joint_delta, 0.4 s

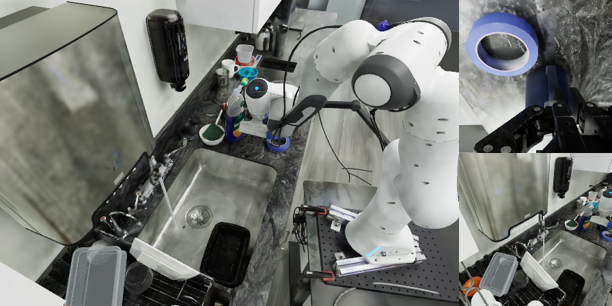R joints 3 18 -45 -132 -42 155 100, 398 -423 119, -10 -53 -84, 98 -22 2, 12. Camera 422 471 867, 9 -68 -73, -99 -14 0

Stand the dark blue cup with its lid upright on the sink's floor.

R506497465529483474478538
